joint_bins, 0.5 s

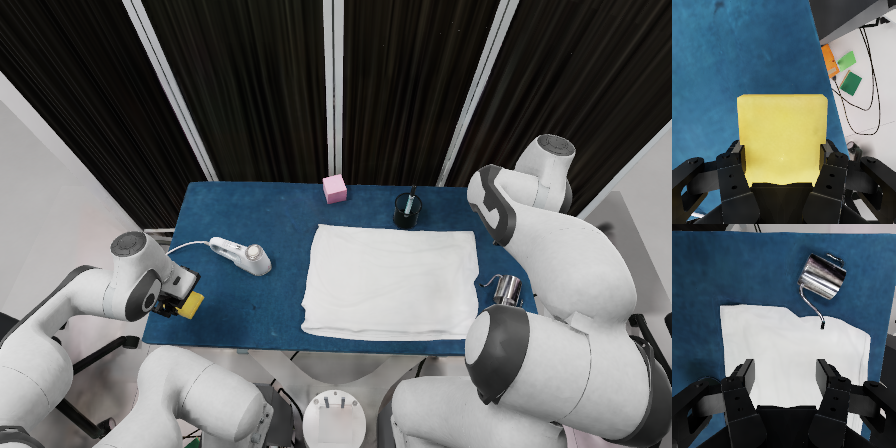R joints 3 -12 -22 -136 -6 124 27, 441 -411 272, 0 0 -100, -100 -5 0, 55. L joints -21 -49 69 -167 60 125 56, 251 431 133, -1 2 -100, -95 30 1, 55. Camera -94 -24 1147, 52 4 -85, 6 -100 -1

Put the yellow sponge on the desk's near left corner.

128 127 128 127 128 128 128 165 105 151 189 129 175 163 112 46
